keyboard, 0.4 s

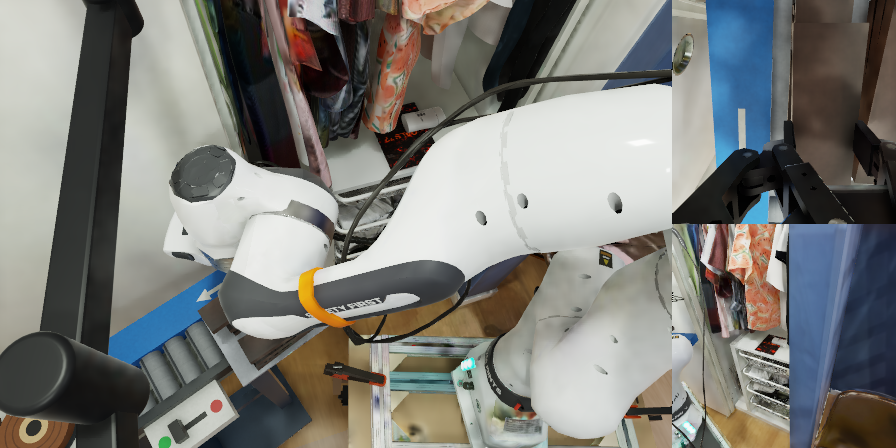R -137 721 253, -1 100 0, 62 1 -78, 45. Camera 968, 0 89 45, 100 0 0

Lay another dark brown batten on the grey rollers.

> a49 s32 e1 x40
